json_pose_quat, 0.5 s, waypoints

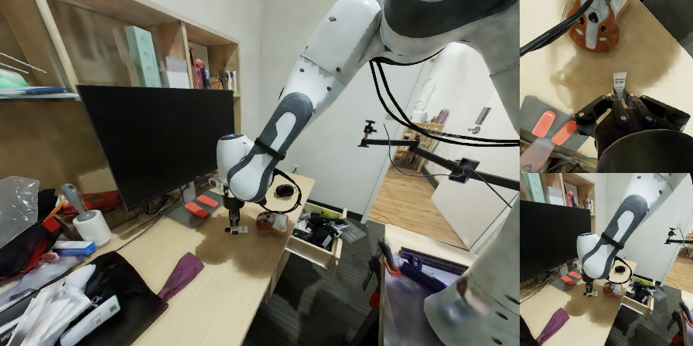R 588 47 57, 0 0 -100, -68 73 0, 19. Camera 268 378 520, 49 -74 -45, -82 -57 4
{"arm": {"position": [0.588, 0.047, 0.057], "rotation": [0.002, 0.366, -0.931, 0.002], "gripper": 0.019}}

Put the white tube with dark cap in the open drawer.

{"arm": {"position": [0.581, 0.037, 0.114], "rotation": [-0.011, 0.326, -0.945, 0.005], "gripper": 0.000}}
